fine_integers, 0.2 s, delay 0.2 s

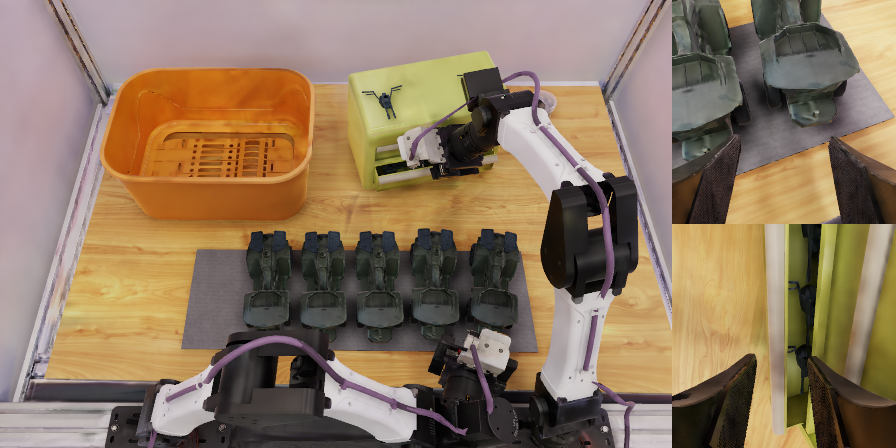R 467 -170 113, 25 44 -86, 91 21 37, 36. L 122 -189 69, 91 -35 -22, -36 -93 -1, 64. Camera -183 21 969, 51 2 -86, 1 -100 -1
46661,-17036,11321,-17675,-23930,-8058,3613,12158,-18860,6899,22574,-4259,18076,6370

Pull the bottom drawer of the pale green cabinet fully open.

46822,-16877,9067,-17522,-23896,-7731,3613,12151,-18866,6896,22576,-4272,18066,6456
